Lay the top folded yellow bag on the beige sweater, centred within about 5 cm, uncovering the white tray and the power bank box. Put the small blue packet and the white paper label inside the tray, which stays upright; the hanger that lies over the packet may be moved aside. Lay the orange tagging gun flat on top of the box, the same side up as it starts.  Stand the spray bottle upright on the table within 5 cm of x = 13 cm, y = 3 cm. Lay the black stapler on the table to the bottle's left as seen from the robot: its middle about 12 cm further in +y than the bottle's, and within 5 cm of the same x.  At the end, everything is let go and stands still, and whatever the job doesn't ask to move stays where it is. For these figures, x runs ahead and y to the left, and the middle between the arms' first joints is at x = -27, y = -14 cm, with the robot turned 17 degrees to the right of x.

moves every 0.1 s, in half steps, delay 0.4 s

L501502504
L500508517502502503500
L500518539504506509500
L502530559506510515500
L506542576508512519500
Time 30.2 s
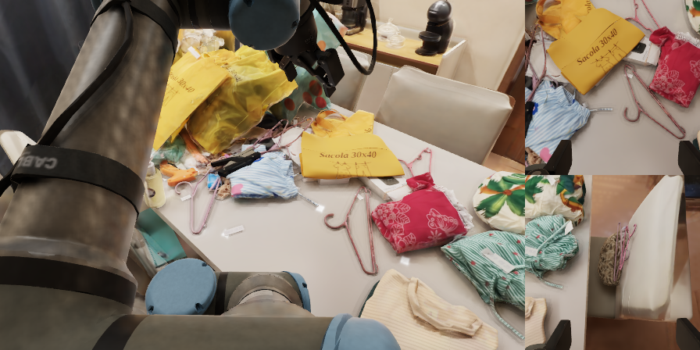C541 R647578274531588535572502431088 L521576397535587536571500430088

L512552591510514522500
L521564602511516524500
L531574609514518527500
L543586609515518529500
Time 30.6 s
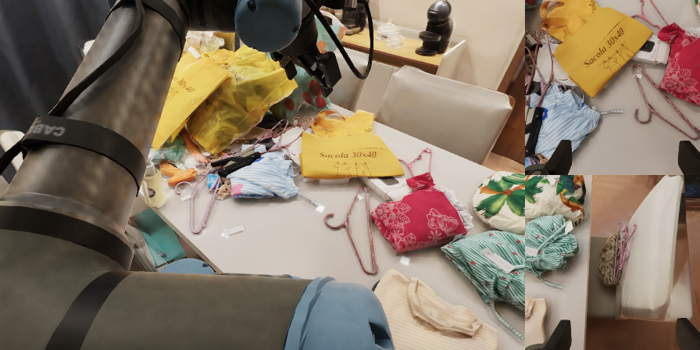C541 R647578274531588535572502431088 L521580407530588537568508427088

L554594608517518532500
L566604600519518531500
L576610591521520531500
L584618576523520530500
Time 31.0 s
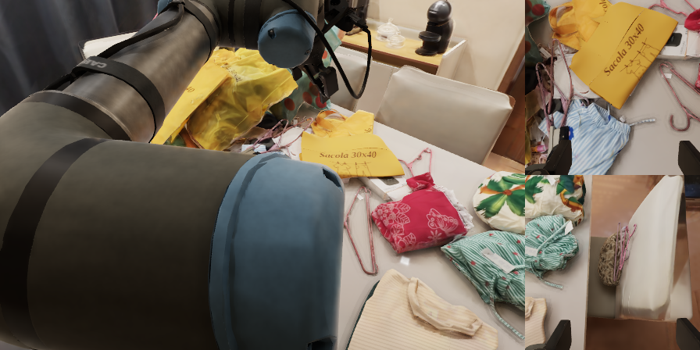C541 R647578274531588535572502431088 L526593427519588542557525422088

L591620562523518530500
L593622543522518529500
L592620524522516526500
L587616506524516525500
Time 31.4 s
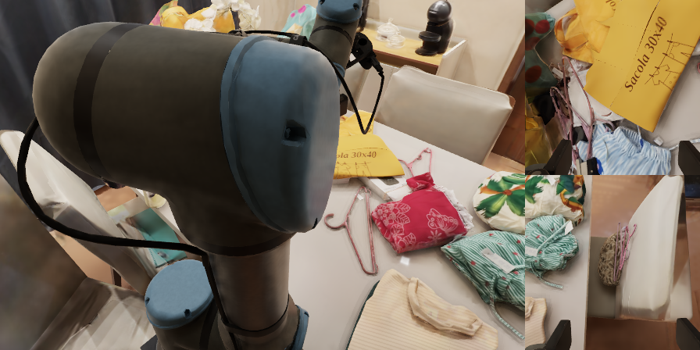C541 R647578274531588535572502431088 L539612444508585553540546421088

L580610489523514523500
L572602478522512521500
L562594470520510518500
L550582466517508515500
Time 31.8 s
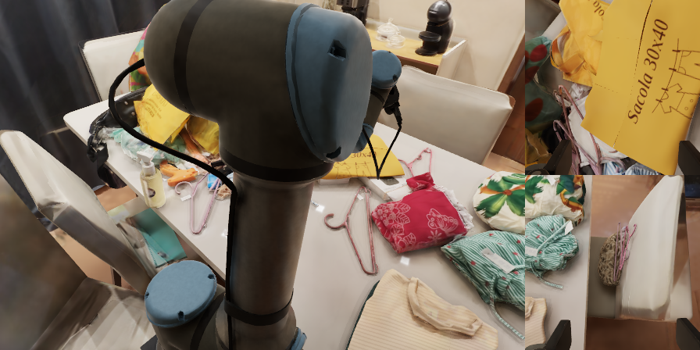C541 R647578274531588535572502431088 L556634450500576565523563426088

L538570464515508511500
L528554466511506509500
L521540474510504508500
L510524483506502505500
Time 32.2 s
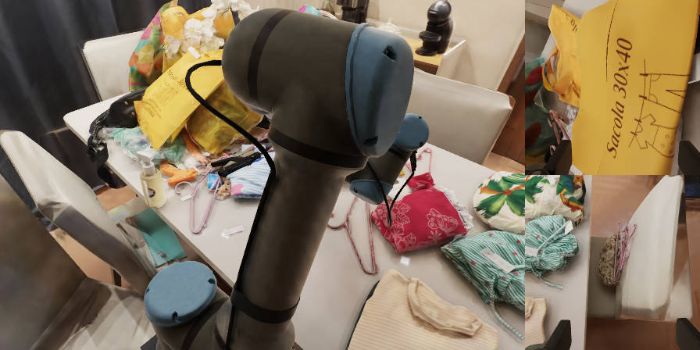C541 R647578274531588535572502431088 L568651446496567574510574434088

L504512492
L501504497
hold
hold
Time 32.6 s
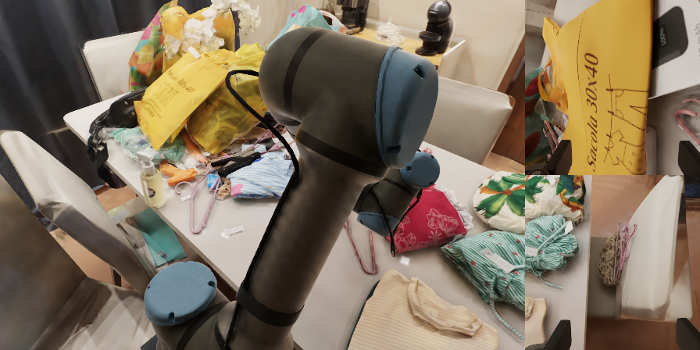C541 R647578274531588535572502431088 L572659441495561579504579439088

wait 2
L503510505500500500486
L505520511500500500486
L509526516500500500472
L507524517499500498485
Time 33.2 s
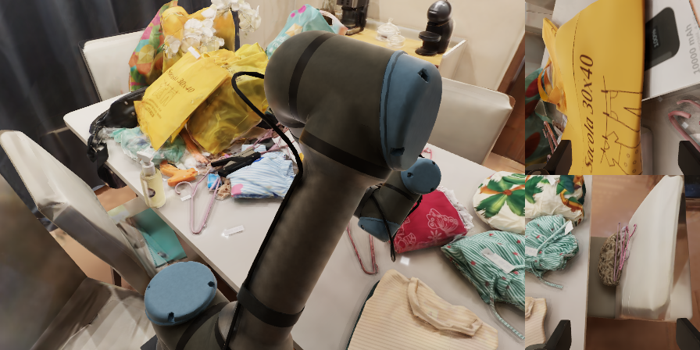C541 R647578274531588535572502431088 L572660441495561579504579439087

L505524518499500498476
L504522519500500500489
L501520523500500500490
L501518526
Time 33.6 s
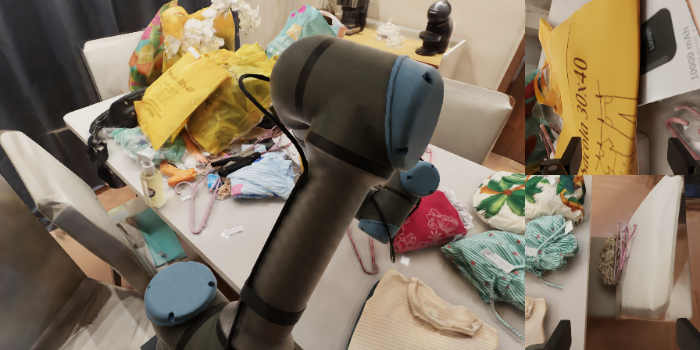C541 R647578274531588535572502431088 L573664442495561579504579439060

L498518528
L499516527
L497512521
L500510517
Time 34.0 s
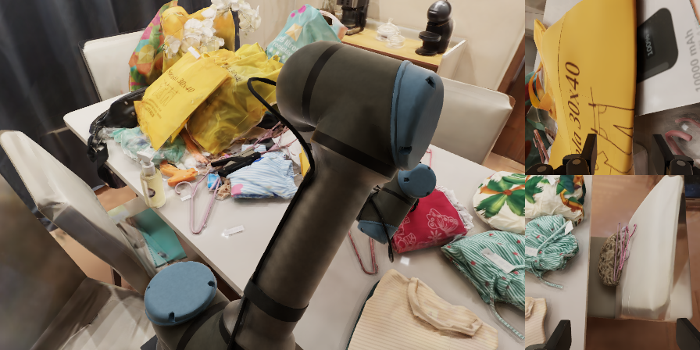C541 R647578274531588535572502431088 L574668447495562579504579438049

L498506508500500500460
L499502506500500500460
L498500501500500500460
L498500501500500500468
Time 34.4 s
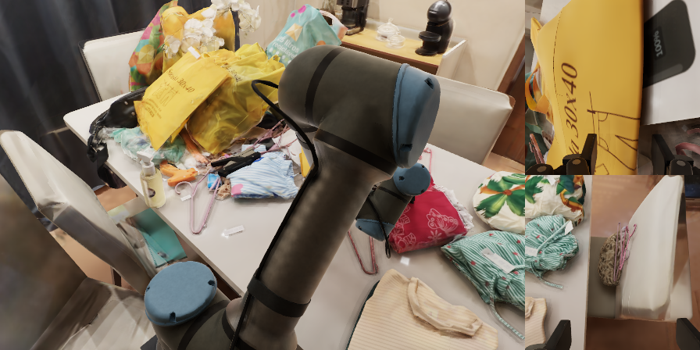C541 R647578274531588535572502431088 L574670450495562579504579438049

L498500501500500500484
L498500501500500500491
L500500500500500500491
L500500500500500500491
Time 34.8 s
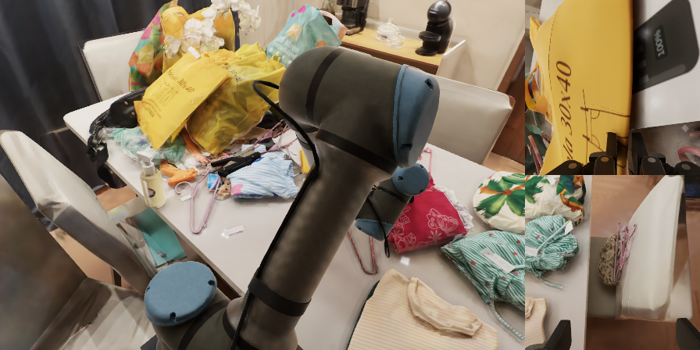C541 R647578274531588535572502431088 L574671451495562579504579438009

hold
hold
hold
hold
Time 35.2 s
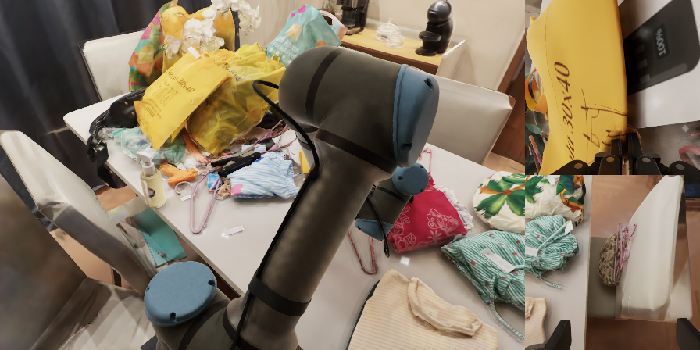C541 R647578274531588535572502431088 L573671451495562579504579438009

L501468497506500501491
L502438492513500501491
L506396484517502500491
L510382479517504500491
L516370474512508499491
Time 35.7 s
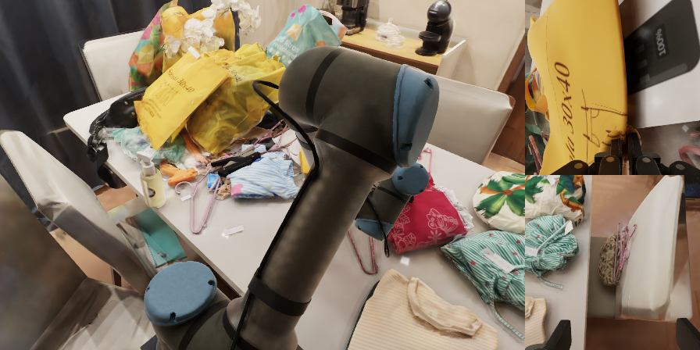C541 R647578274531588535572502431088 L573670451495561579504579439009

L523376470507510500491
L527376469504512499491
L529378468504512499491
L529374468504514499491
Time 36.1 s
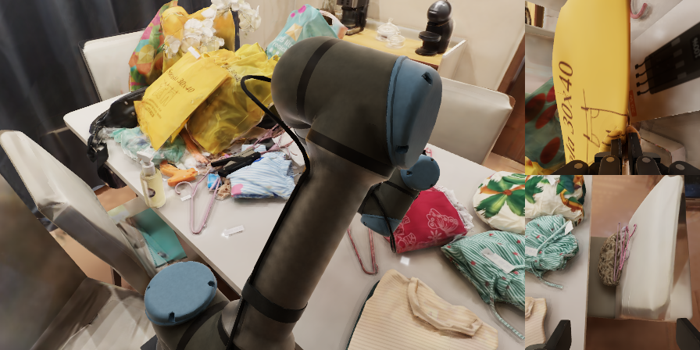C541 R647578274531588535572502431088 L575650447497553585502585447009

L529374468504514499491
L520418479503508501491
L509464492
hold
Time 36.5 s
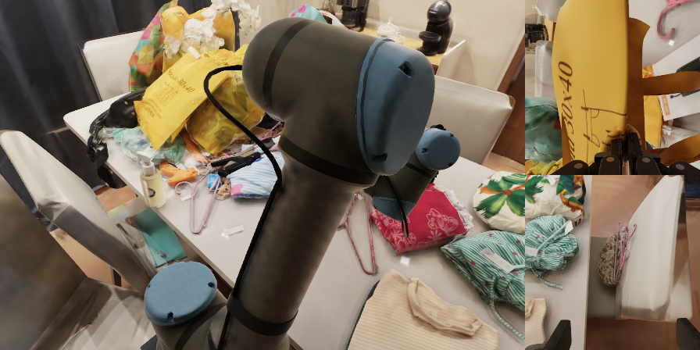C541 R647578274531588535572502431088 L580628441503551586498586449009

hold
hold
L510502483499502498491
L531512435499508498491
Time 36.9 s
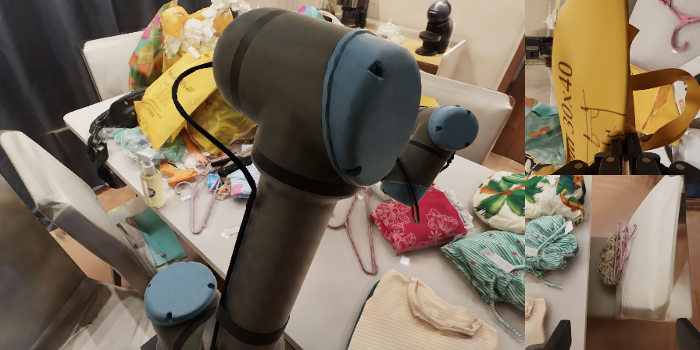C541 R647578274531588535572502431088 L582618439506550586496586450009

L556526365496516498491
L570538295494524499491
L567546244493530500491
L549552210491534501491
L519552199494538502491
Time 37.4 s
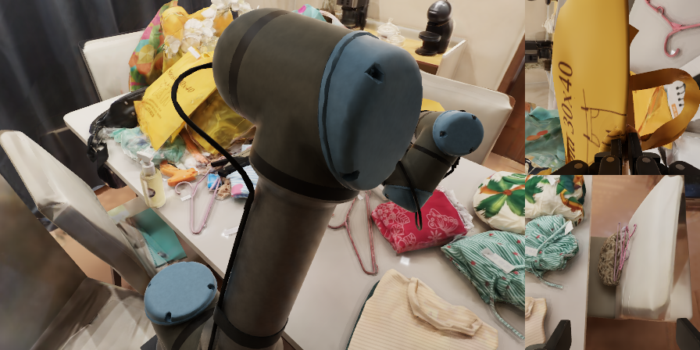C541 R647578274531588535572502431088 L587621428510551585494586449009

L487552204494538502491
L458550226497536502491
L438542261497532502491
L431536307498530501491
